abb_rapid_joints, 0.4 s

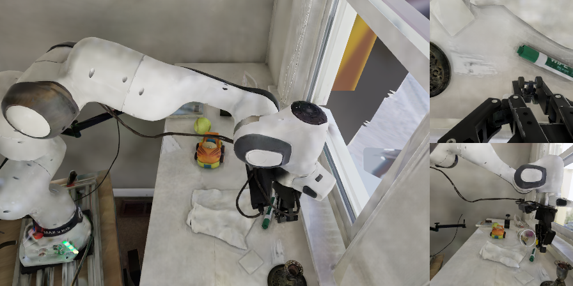R joints -24 18 0 -97 -1 117 -7, 595 -272 62, -1 -3 -100, 28 96 -3, 24. Camera 300 -603 742, 22 67 -71, 95 -32 0
MoveAbsJ [-24.3,18.4,0.1,-96.9,-1.3,117.1,-7.0], vmax, fine, tool0;
g_MoveTo 24.3;

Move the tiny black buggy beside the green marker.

MoveAbsJ [-25.9,24.2,0.3,-95.7,0.5,120.9,-10.0], vmax, fine, tool0;
g_MoveTo 0.0;
